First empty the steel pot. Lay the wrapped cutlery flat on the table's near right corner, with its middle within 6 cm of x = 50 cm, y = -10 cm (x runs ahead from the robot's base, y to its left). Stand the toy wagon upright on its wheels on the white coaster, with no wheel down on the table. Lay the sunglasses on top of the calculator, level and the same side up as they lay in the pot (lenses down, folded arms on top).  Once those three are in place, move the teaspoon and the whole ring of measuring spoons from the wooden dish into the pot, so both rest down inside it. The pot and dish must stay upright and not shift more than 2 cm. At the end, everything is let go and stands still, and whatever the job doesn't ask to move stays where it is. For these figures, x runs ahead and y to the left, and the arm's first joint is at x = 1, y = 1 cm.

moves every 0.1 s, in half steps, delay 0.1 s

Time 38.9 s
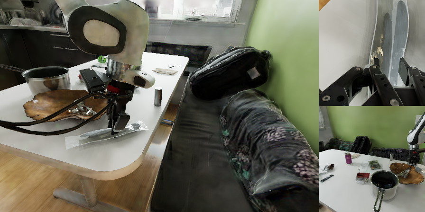C529 R469586346478596485449502586033e414433316

R498494500
R496494497
R496494497
R496494497
R496494497
R496494497
R496494497
R496494497
R496494497500500500527
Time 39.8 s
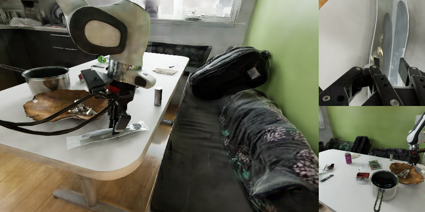C529 R470586346478597486449502586033e415433316

R496496497498500500527
R495496497498500500527
R495498497498500500519
R493498496500500500510
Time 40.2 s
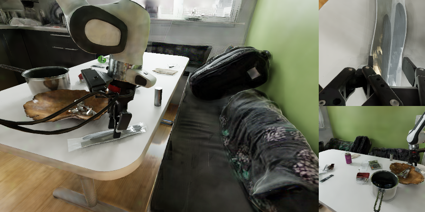C529 R470585346479597485449502586058e414433316

R495498497
R496500499
hold
hold
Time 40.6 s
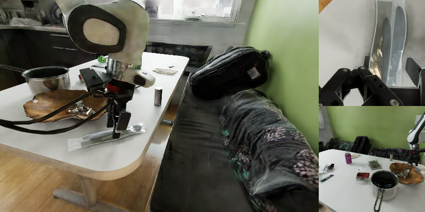C529 R469585346478597485449502586060e414432316

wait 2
R502472502
R502444502
R495404505500496500500
R484372507498494500500
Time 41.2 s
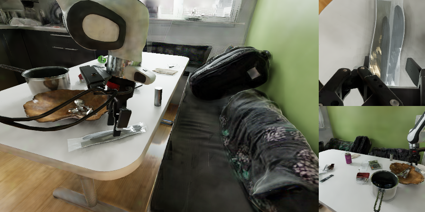C529 R470578347480597486448502586060e410428313

R456372526501480496493
R430386545502468490493
R413416554504462491490
R407442556504460491495
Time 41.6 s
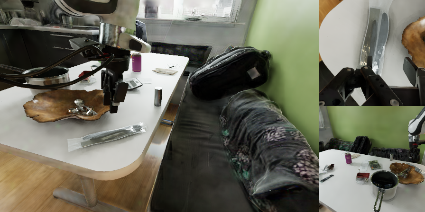C529 R462562354486598485436503577049e401419309

R425462546504466491500
R438470544506466489494
R441472547507466487494
R448474544506468489500
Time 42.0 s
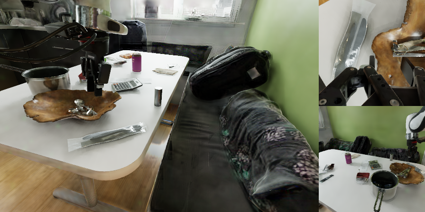C529 R452557361493599484425505566041e393414307

R445470550506468489494
R444468554509466488494
R448470553509468488500
R442472555508468489495
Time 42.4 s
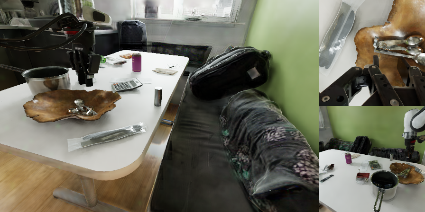C529 R442553370501599487414508551035e386411305

R439474557506468489495
R438474561506468489500
R436478564506470489500
R435480566508470489500
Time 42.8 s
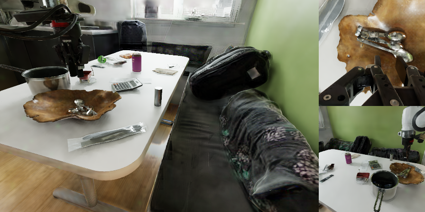C529 R433549378508599489408511538030e382410304

R435482568508472489500
R455488550506480493500
R453492550506482493495
R452494553506482493495
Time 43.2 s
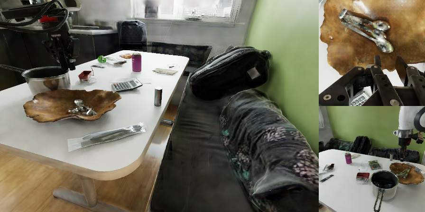C529 R423547386513599493404514526029e379409304

R442496564506480493500
R454498554505486495500
R451500559505486497500
R452502566505486495500
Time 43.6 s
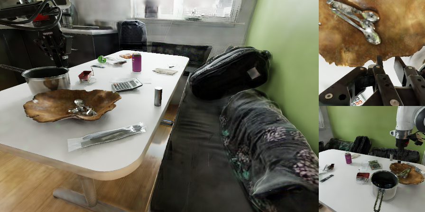C529 R413547392517599496403517517025e377409306

R445506577503484495500
R458508567503488496500
R454512572503488496500
R454516576503488496500
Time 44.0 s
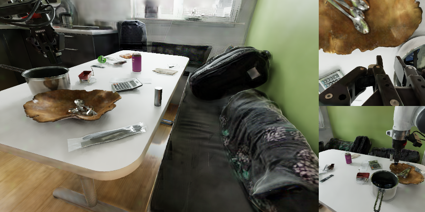C529 R406546398519598499402519511025e375410307

R444518584503486496500
R456518573502490498500
R454520572500488498500
R459520571500490498500
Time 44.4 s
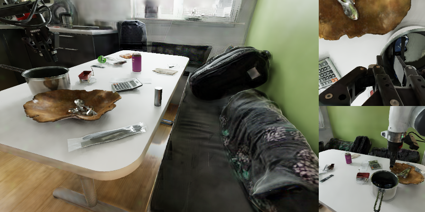C529 R397547406521598502402521504025e374411311

R459520569500490498500
R462520566500490498500
R470518555498492498500
R483524543
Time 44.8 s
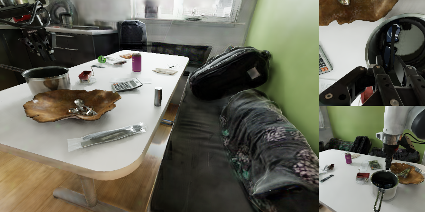C529 R391548412522597505403522499025e374413315

R493530535
R500534529
R501534527
R501534527
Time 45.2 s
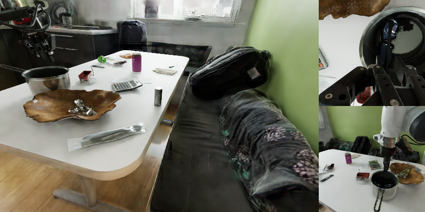C529 R389550414523597504403523498025e374415317

R501532527
R500532529
R500526529
R500522529
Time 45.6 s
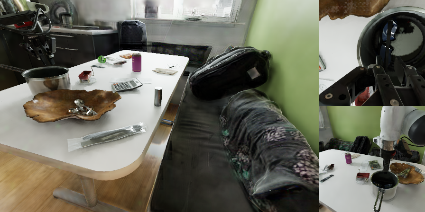C529 R389553414523597503403523498025e375416319

R503516527
R503514527
R503514525
R503514525
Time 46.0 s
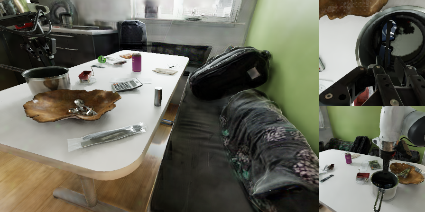C529 R389554415523597503403523498025e375417321

R503514523
R503512517
R502506511
R501502504
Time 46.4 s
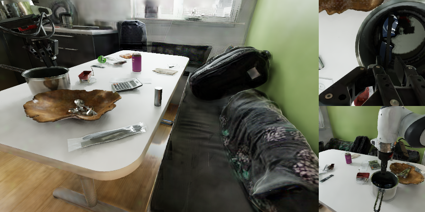C529 R389556417523597503403523498025e375418322

hold
R498496498
R499496496
R499496496
R501496496
R501496496
R501496496
R501496496
R501496496
R502518492498498500500
R504540489496498499500
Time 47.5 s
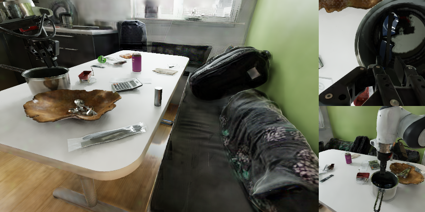C529 R390556418523597503403523497025e376419324

R505564485494496499500
R503580486492496500500
R500582490494498501500
R501574496
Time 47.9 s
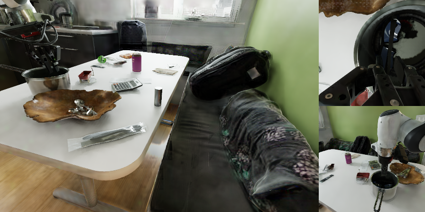C529 R391563415524597501403524495025e376421326

R502562502
R502550509498500502500
R502540511
R501534513
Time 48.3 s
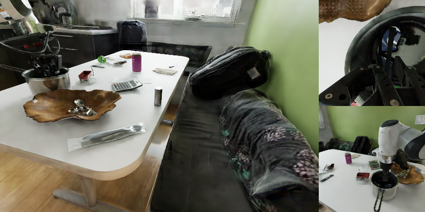C529 R391570413524597499403523495025e377424330

R501532513
R501532513
R501532513
R501532513
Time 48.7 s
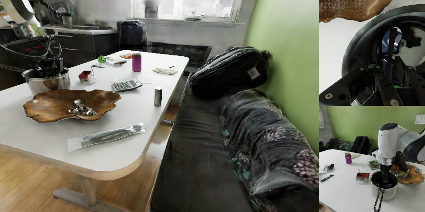C529 R391573414523597499403523495025e378426332

R501526513
R500522510
R500518510
R498514510
